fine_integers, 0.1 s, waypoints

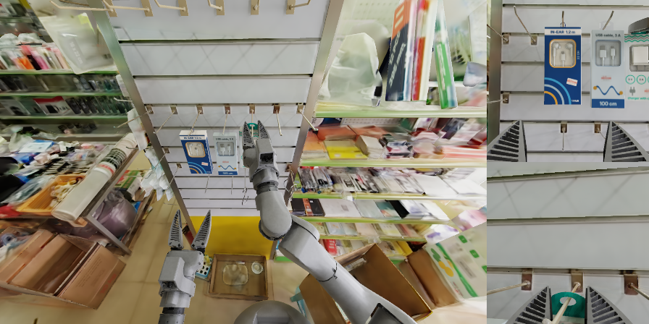R 730 161 1598, 96 15 23, 15 -99 2, 38. L 503 355 1394, 99 1 12, 1 -100 -1, 94. Camera 196 177 1901, 75 3 -66, 2 -100 -1
72980,16139,159781,-18791,-1623,-23845,3801,50318,35505,139377,-20725,-54,-23437,9413

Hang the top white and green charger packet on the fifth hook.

72876,16118,160056,-18747,-1586,-23897,5804,50321,35504,139353,-20767,-51,-23391,9564
